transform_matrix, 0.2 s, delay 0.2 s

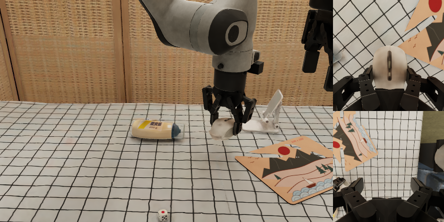R 326 -252 309, -3 2 -100, -100 3 3, 85. L 540 -151 103, 2 0 -100, -64 -76 -1, 53. Camera -164 -2 486, 90 0 -44, 0 -100 0
right matrix: -0.032 -0.999 -0.026 0.326 -0.999 0.031 0.015 -0.252 -0.015 0.026 -1.000 0.309; gripper: 0.085
left matrix: 0.764 -0.645 0.017 0.540 -0.645 -0.764 -0.002 -0.151 0.014 -0.010 -1.000 0.103; gripper: 0.053

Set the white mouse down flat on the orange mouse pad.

left matrix: 0.714 -0.700 -0.006 0.539 -0.700 -0.714 0.002 -0.215 -0.005 0.003 -1.000 0.091; gripper: 0.013
